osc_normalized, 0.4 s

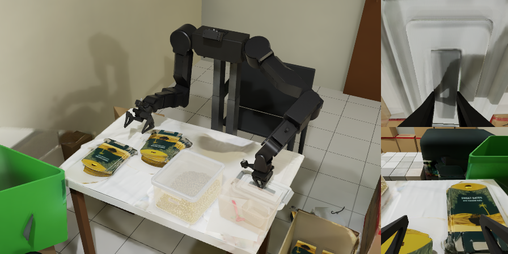R 445 -237 169, 93 -1 -37, -1 -100 1, 99. L 390 403 30, 3 7 -100, -99 10 -3, 29. Camera 1718 748 1263, -73 -39 -56, -47 88 0

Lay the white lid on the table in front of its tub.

[0.000, 0.000, 0.000, 0.000, 0.000, 0.000, -0.98, 0.006, 0.001, 0.003, 0.000, 0.000, 0.000, 0.61]
